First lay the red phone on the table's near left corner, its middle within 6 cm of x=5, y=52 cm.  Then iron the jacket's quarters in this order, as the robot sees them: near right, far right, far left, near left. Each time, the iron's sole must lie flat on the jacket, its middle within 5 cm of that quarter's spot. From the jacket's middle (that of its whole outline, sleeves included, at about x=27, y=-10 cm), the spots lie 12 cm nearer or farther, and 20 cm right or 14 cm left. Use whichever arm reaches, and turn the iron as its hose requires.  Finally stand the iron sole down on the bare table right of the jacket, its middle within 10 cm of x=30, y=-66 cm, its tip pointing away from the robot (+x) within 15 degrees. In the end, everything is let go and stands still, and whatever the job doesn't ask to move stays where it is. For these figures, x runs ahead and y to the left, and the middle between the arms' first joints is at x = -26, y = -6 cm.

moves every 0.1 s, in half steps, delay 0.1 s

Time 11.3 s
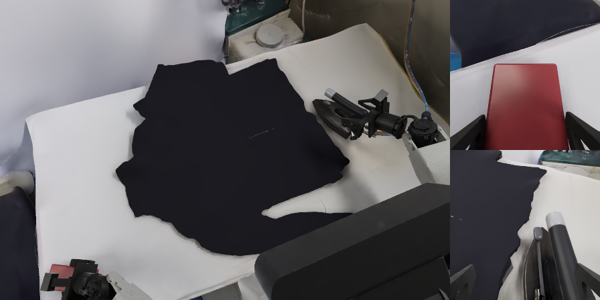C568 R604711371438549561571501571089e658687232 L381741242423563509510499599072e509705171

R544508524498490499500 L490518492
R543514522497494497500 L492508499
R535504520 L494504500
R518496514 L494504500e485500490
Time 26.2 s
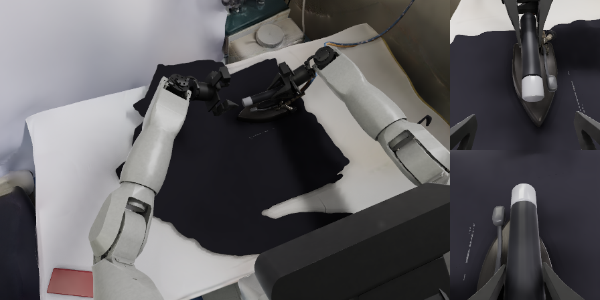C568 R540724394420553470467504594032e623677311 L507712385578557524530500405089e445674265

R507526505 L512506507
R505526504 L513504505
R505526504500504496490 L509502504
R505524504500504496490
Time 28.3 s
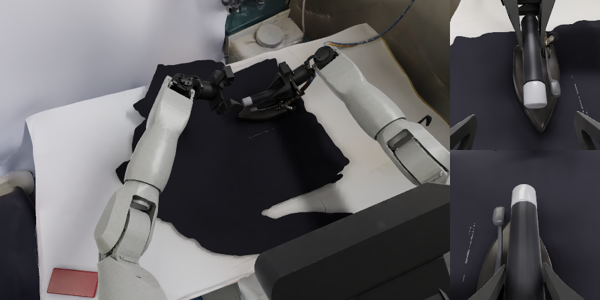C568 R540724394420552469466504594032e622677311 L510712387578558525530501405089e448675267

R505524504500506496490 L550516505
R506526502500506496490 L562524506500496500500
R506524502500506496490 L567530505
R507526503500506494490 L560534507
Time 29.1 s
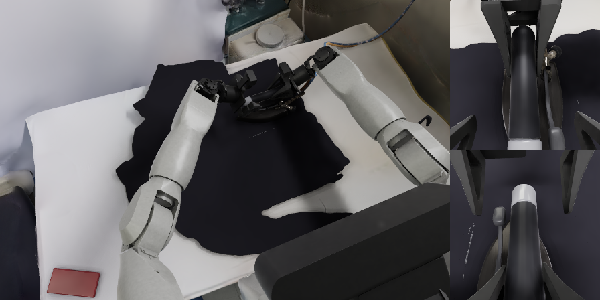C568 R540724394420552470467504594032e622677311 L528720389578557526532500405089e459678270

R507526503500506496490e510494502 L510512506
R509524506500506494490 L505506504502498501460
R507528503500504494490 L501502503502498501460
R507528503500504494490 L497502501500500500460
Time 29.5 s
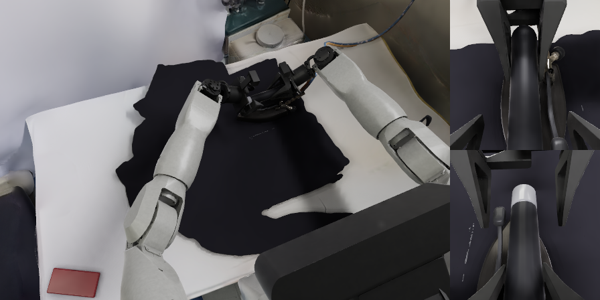C568 R540724395420552470467503594032e623676312 L530722390578557527532500405066e462678271

R507526503500504494490 L496502500499500502460
R507526503500504494490 L497500503501500503461
R507526503500504494490 L498500499500500500471
R507526503500504496490 L498502499500500500471
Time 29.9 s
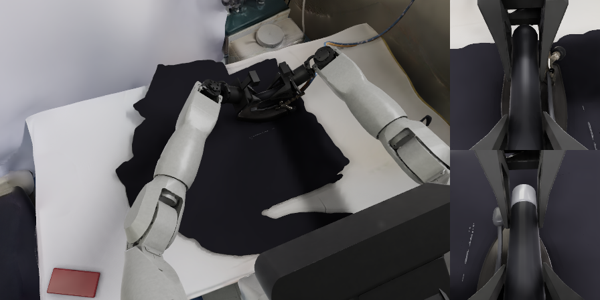C568 R540724395420552470467503594032e623676312 L530723390578557527533500406031e462678271

R507526503500504496490 L498502499500500500471
R506510502500504494490 L497492501
R506494502500504494490 L497484501
R507480503500506494490 L500468500
R506464502 L501454498
R503460503 L504452500
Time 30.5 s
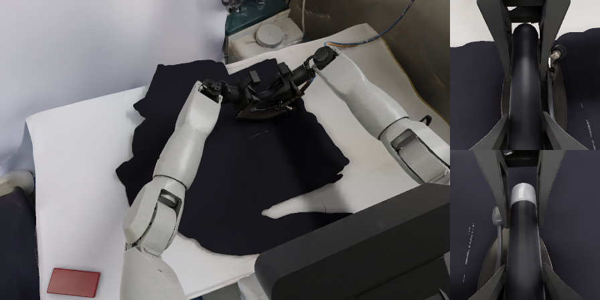C568 R539723394421554471468504595032e625676311 L529722389576559527533500406031e461678270

R504460510 L502454505
R506470511 L504464506
R506478511 L504472506
R504484510 L502478505
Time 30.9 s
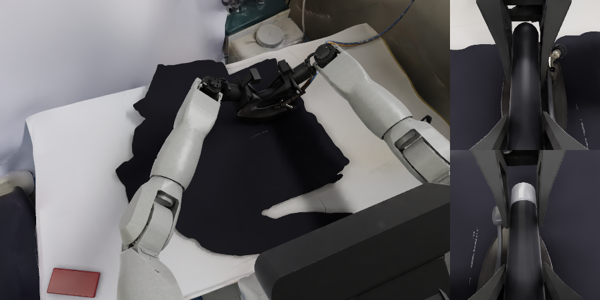C568 R539720393421554471468504595032e627675311 L529718389576560527533500406031e459678270

R504484510 L502480505
R504484510 L503478503
R505484509 L502478505
R505486509 L502482505
R505490509 L503484503
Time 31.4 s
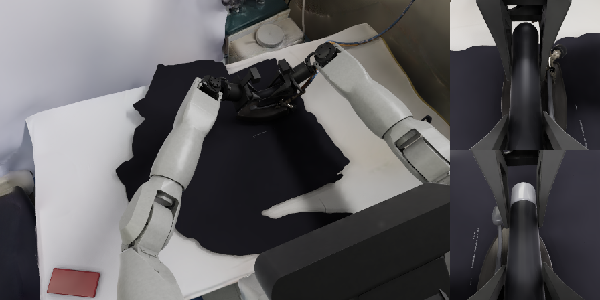C568 R539719393421554471468504595032e627675311 L529717389576559526533500406031e459677270

R504496506 L502490501
R503500503 L502496501
R503502503 L504498500
R503502503
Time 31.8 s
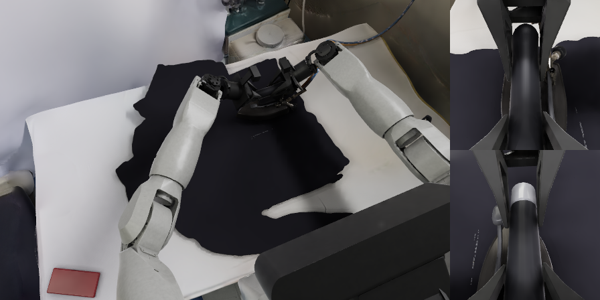C568 R539717394421554471468504595032e627675312 L529716390577558527533500406031e459677270

R503502503
R492502499 L493500506
R483502495 L486500509
R457502485500498500490 L460500497499498502490
R433502473500494500490 L438500484499494502490
R443506475 L446502485499494502490
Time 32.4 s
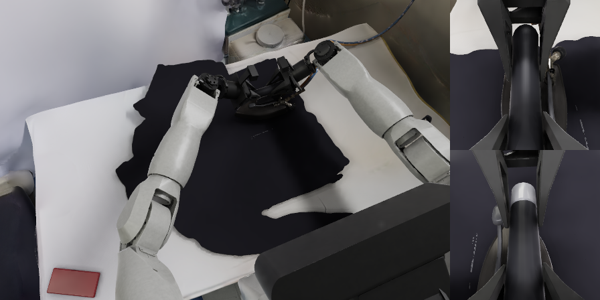C568 R537716394421554471468504595032e626675312 L527715389577558527533500405031e457677270

R438508473 L436506481499494502490
R434508467498494499490 L434506478499492502490
R437506468498492499490 L441504476500492500490
R431508468501492498490 L435504474500492500490
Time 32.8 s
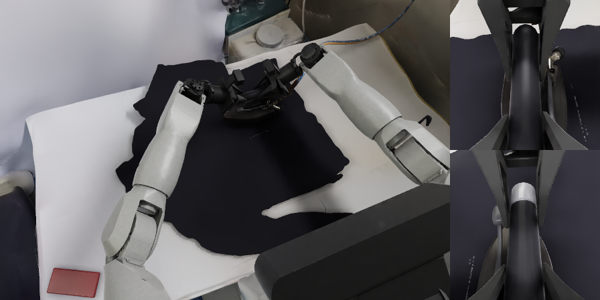C568 R525716389421554469466504594032e621677312 L516715385576558529535500406031e449678264

R425506466501494498490 L424504474499492502490
R429504467499494497490 L430502476499494502490
R429504467498492499490 L430504476499492502490
R425504466500492500490 L430504476499492502490
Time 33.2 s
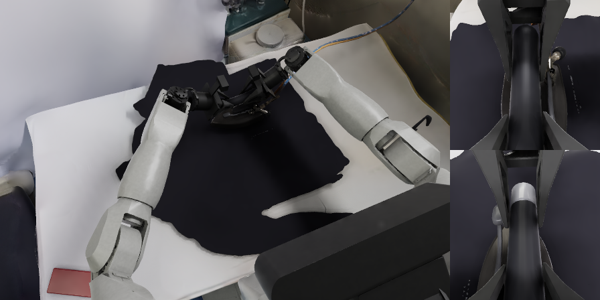C568 R513716385423554466462504593032e615678313 L504715380575558531538500408031e441679256

R423506461500492500490 L427506473499492502490
R418506457498490499490 L421508471497492503490e468508455
R415504455498490499490 L419508472497490503490e469508453
R417502454500488500490 L422508473499490502490
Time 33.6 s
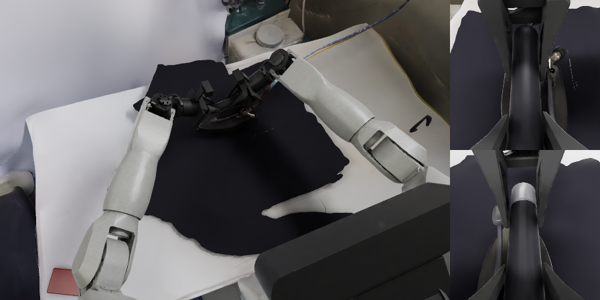C568 R501716380424553463459504591032e608679314 L492715375574558534542500409031e435680249

R441504464500492500490 L445510482499492502490
R436502460499492502490 L441512481499492504490
R426500453499490502490 L431510479499492504490
R409498447499488502490 L413510474499490504490
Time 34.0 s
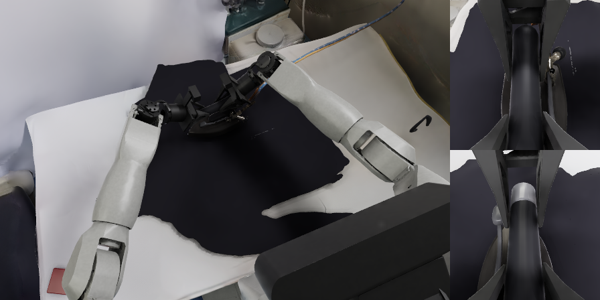C568 R493716377425554461456504590032e602680314 L484715371573558537545500411031e431680243

R424498452499490504490 L428510480498492506490
R423496450499490504490 L428510480496492505490
R419496444497490503490 L425510478496490505490
R405494436499488504490 L410512471496490505490
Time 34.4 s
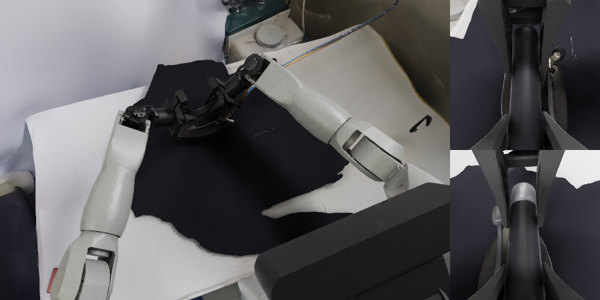C568 R483716373426554459454504588032e595680314 L474715368572558538547500412031e426680238

R416494441499490504490 L421512477498492506490
R412492439498490506490 L416514477498492506490
R408492435498488506490 L413514476496490505490
R393490427498486506490 L400516469495488507490
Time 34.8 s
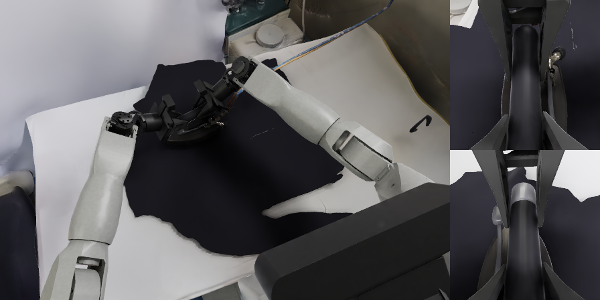C568 R474716370427554457452504587032e588680314 L465715364571557540549500413031e423678234

R406488432498488506490 L413514474495490507490
R407500431498490506490e434512476 L413530476494492509490
R410514429498490506490e431514473 L415544477495494507490
R405520425497492507490 L414550472494494509490e493502475
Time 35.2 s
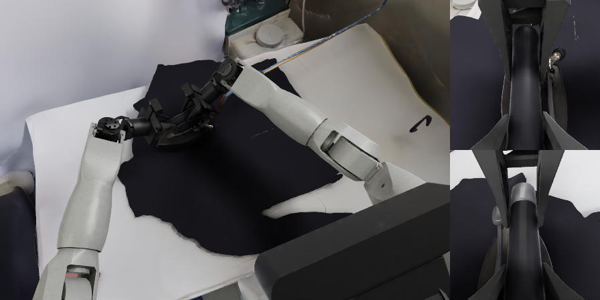C568 R465716367428554456450504586032e581680314 L456715361570557542551500414031e420677229

R416524425495492507490 L425554472494494509490e496504477
R430524433497492507490 L440556478494494509490
R442512440497492507490 L452544485494494509490
R446508442497492507490 L456538487493494508490
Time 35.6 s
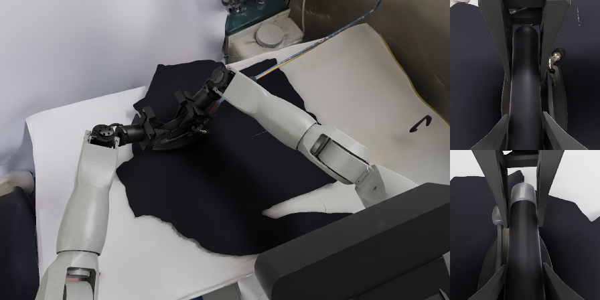C568 R460723365428554456450504586032e575681312 L451721359570557542551500414031e420678228

R444508441497492507490 L454538486493494508490
R445512444497492507490 L454542486494494509490
R448516442498492506490 L455546484494494509490
R449518443499492504490 L455548484494494510490
